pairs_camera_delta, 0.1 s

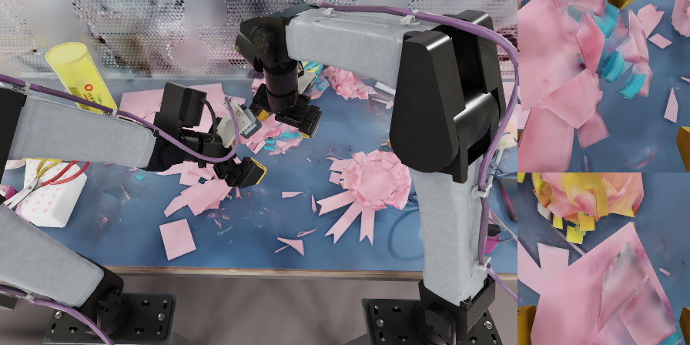R 59 -107 635, 13 38 92, 88 38 -28, 88. L -17 -39 608, 75 5 66, 45 70 -56, 93. Camera 546, -1 -59 -81

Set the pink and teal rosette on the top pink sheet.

R: grip=-3 | L: position x=+12 y=-19 z=+4 rotation rx=+2.9 ry=-0.6 rz=-1.6 grip=+1
